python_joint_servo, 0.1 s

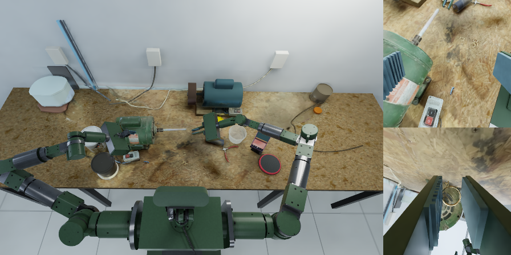R joints -1 64 -18 -80 148 34 92, 533 -55 83, 4 83 -56, -96 -12 -25, 17. L joints -34 29 3 -133 -111 54 -14, 381 233 258, 33 -63 -70, -88 -47 0, 86. Camera -105 -18 1169, 52 -2 -85, 1 -100 2
right.servo_j([-0.016, 1.110, -0.315, -1.394, 2.590, 0.594, 1.597])
right.gripper.move(0.017)
left.servo_j([-0.599, 0.502, 0.046, -2.323, -1.937, 0.947, -0.243])
left.gripper.move(0.086)

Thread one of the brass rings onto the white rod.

right.servo_j([-0.025, 1.124, -0.307, -1.386, 2.604, 0.566, 1.624])
right.gripper.move(0.000)
